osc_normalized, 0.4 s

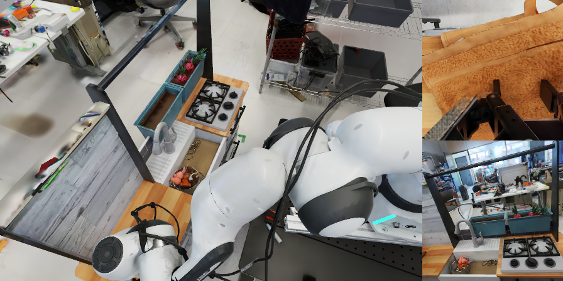R 591 424 143, -1 -3 -100, 0 100 -3, 50. Camera 364 426 1021, 22 -52 -83, -92 -39 0

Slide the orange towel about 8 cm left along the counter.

[0.014, 0.054, -0.001, -0.001, -0.006, 0.004, -0.12]
